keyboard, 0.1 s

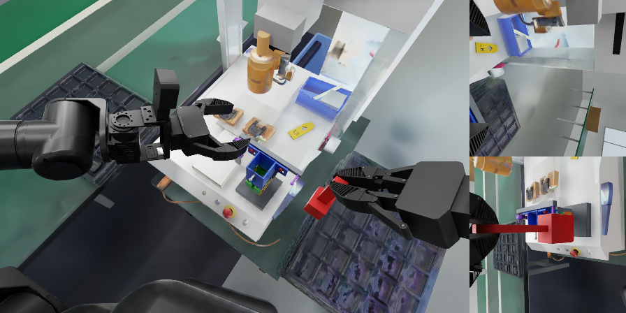R 165 356 125, -53 73 43, -62 1 -79, 10. L 24 429 284, 91 29 31, 35 -12 -93, 94. Camera 711, 0 90 44, 100 0 0

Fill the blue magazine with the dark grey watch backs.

R> x10 L> d13 f3 s5 k2 q3 j1
